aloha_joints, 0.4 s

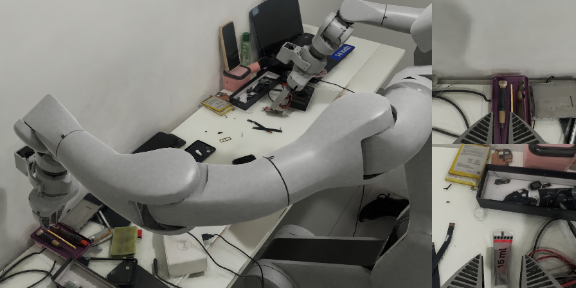R joints -84 -72 12 -112 99 -64 -30, 475 -414 48, 45 3 -89, 6 -100 0, 47. L joints -4 61 72 -72 -106 67 26, 648 400 111, 38 0 -93, -1 -100 0, 16. Camera -79 780 926, 43 -64 -63, -83 -55 -1
[-0.073, 1.057, 1.262, -1.258, -1.848, 1.169, 0.462, 0.14, -1.467, -1.256, 0.211, -1.947, 1.730, -1.112, -0.525, 0.39]

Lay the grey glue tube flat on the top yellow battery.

[-0.073, 1.057, 1.262, -1.258, -1.848, 1.169, 0.462, 0.15, -1.313, -1.219, 0.010, -1.881, 1.665, -1.057, -0.516, 0.35]
